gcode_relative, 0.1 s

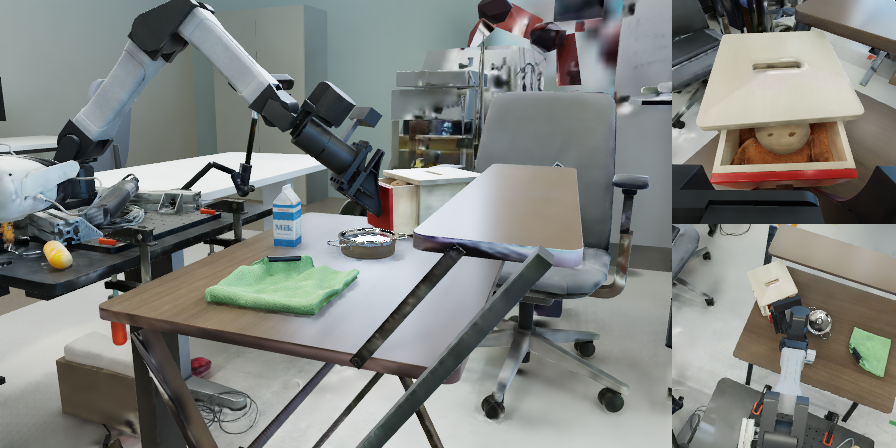R 539 199 50, 60 54 -58, 67 -74 1, 55. Camera 938 -738 250, -44 87 -22, 89 45 0

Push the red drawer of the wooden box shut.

G91 G1 X2.0 Y2.0 Z-0.3 A0.2 B-0.2 C-0.1 S54.2
